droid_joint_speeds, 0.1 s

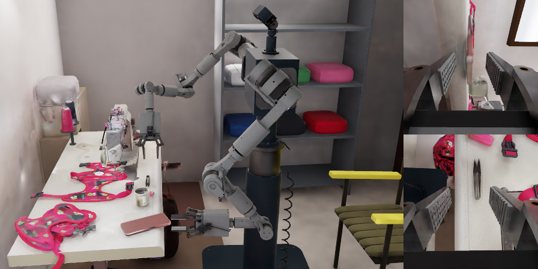R joints -53 77 69 -86 64 85 -50, 497 -87 98, -3 50 -87, 100 6 0, 50. L joints 45 97 71 -82 -3 131 87, 383 328 8, 100 -3 0, 0 0 100, 40. Torso joints 103. Base. Camera 336 1683 846, -4 -94 -34, -100 4 0

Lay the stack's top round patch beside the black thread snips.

[0.00, 0.00, 0.00, 0.00, 0.00, 0.00, 0.00, 0.38, 0.10, -0.06, -0.16, 0.02, 0.35, 0.03, 0.25, 0.48, 0.000, 0.000, 0.000, 0.00]
